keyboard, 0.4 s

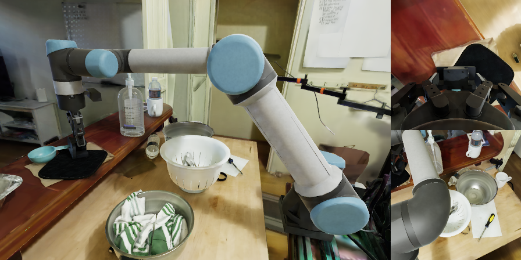R -379 302 624, 0 100 0, 60 0 -80, 76. Camera 517, 2 38 93, 100 -4 0

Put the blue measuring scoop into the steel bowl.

> x67
